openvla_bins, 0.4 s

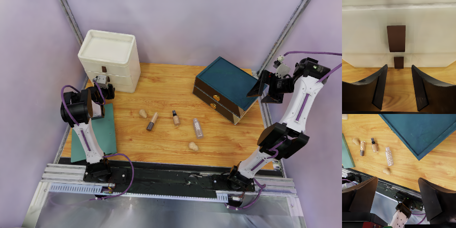R 375 -76 807, -44 -2 90, 87 24 44, 85. L -369 -159 1114, 15 -74 66, 98 17 -3, 46. Camera 949, 3 -51 -86

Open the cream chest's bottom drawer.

128 128 128 128 128 128 254 127 125 134 129 129 125 139
